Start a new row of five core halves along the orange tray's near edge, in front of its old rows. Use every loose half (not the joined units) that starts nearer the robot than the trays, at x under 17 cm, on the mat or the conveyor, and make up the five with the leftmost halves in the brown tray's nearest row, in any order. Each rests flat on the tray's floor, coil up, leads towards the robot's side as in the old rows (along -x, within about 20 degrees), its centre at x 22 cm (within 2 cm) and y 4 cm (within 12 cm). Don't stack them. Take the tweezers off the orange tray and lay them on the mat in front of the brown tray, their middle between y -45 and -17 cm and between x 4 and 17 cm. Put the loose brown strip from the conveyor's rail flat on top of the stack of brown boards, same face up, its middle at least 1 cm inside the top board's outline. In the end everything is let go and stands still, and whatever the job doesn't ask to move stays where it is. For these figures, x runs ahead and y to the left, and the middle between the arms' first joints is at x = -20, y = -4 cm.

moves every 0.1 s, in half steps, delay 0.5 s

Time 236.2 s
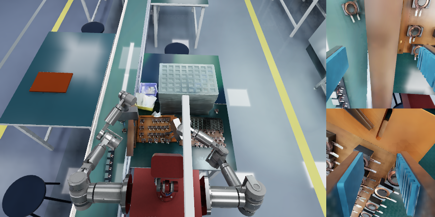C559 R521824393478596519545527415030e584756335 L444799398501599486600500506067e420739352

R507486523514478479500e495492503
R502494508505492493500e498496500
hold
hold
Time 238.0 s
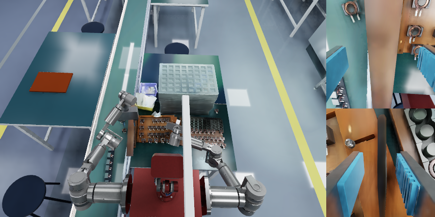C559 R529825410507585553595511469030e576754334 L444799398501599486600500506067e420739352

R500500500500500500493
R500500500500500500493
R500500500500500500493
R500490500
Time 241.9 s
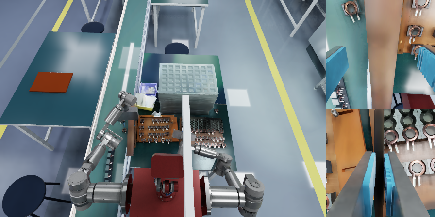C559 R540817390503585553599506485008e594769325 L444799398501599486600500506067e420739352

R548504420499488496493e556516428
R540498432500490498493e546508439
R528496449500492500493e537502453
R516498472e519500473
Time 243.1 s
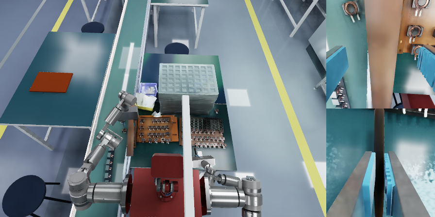C559 R562825351494585552599500510008e623783292 L444799398501599486600500506067e420739352

R500522498
R500524498e497508476
R500526500e496508474
R498520498
R500512500
R500506500500500500519
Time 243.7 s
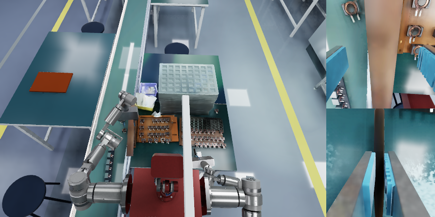C559 R562828351495585552599499511008e623783291 L444799398501599486600500506067e420739352

R500502500500500500519
R500500500500500500506
hold
hold
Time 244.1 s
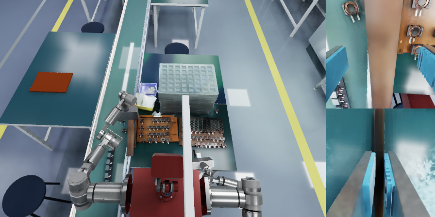C559 R562834351495585552599499511008e623784287 L444799398501599486600500506067e420739352

hold
R500492500
R500484498
R500478498
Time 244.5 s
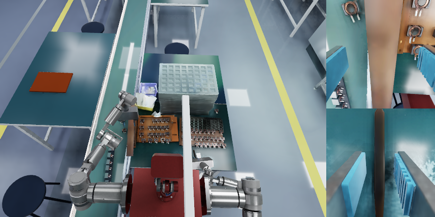C559 R562834351495585552599499511026e623784287 L444799398501599486600500506067e420739352

R500474500
R500480500e486508491
R500480500500500500524e483510489
R500476500500502500524
R500474500500500500506
R498472502
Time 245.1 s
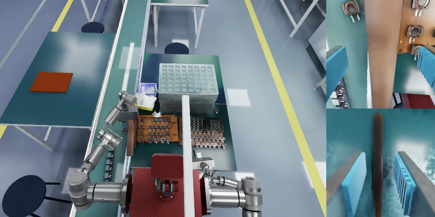C559 R562831351495585552599499511026e622784288 L444799398501599486600500506067e420739352

R500472502
R500474500e481508496
R498486500e484508491
hold
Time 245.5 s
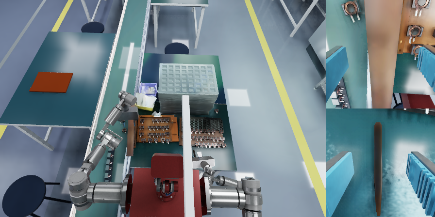C559 R562826351495585552599499511050e620785288 L444799398501599486600500506067e420739352

hold
hold
hold
hold
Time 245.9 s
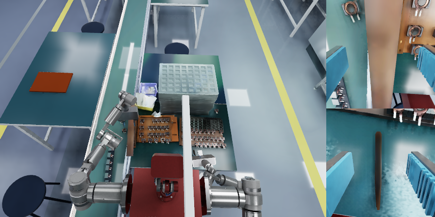C559 R562820351495585552599499511050e617786289 L444799398501599486600500506067e420739352

hold
hold
hold
hold
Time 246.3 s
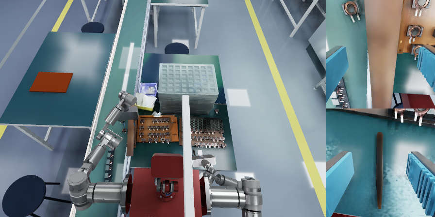C559 R562820351495585552599499511050e616786289 L444799398501599486600500506067e420739352

hold
hold
hold
hold
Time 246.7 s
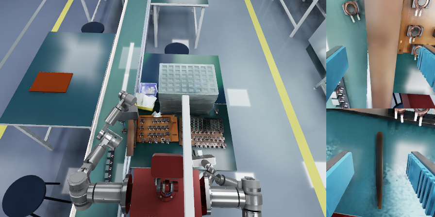C559 R562820351495585552599499511050e616786289 L444799398501599486600500506067e420739352

hold
hold
hold
hold
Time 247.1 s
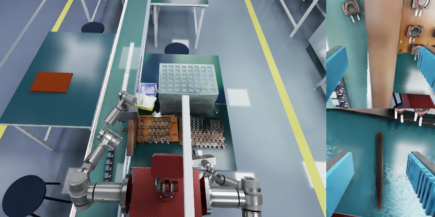C559 R562820351495585552599499511050e616786289 L444799398501599486600500506067e420739352

done
